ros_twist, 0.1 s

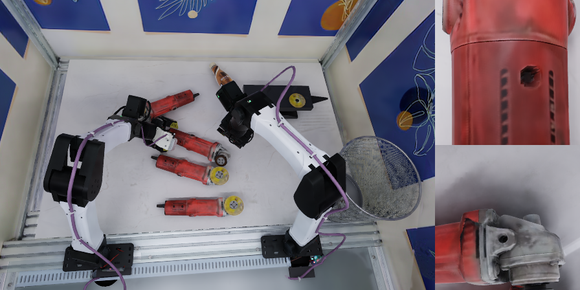R 342 -110 143, 13 7 -99, -64 -76 -14, 39. L 399 88 39, 13 -71 -69, -78 35 -51, 67. Camera -18 23 925, 39 -10 -91, -6 -99 9

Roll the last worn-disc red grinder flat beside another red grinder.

right_twist: {linear: {x: 0.000, y: 0.000, z: 0.000}, angular: {x: 0.00, y: 0.00, z: 0.00}}
right_gripper: {position: 0.040}
left_twist: {linear: {x: 0.000, y: 0.000, z: 0.000}, angular: {x: 0.01, y: 0.02, z: -0.02}}
left_gripper: {position: 0.067}
